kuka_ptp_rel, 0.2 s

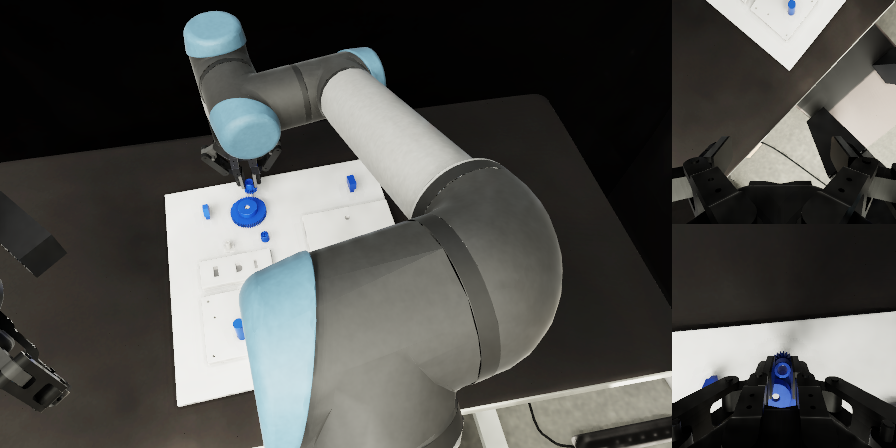R joints -165 -39 59 -110 -90 13, 738 90 56, 1 -1 -100, 4 -100 1, 14. L joints -205 -117 115 -89 -89 18, 334 248 309, 3 1 -100, -68 -73 -2, 85. Camera 144 -13 756, 57 -4 -82, -9 -100 -1

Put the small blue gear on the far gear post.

R: PTP_REL {A1 0.00, A2 0.04, A3 0.19, A4 -0.20, A5 0.00, A6 0.00}
R: GRIP(0.0)
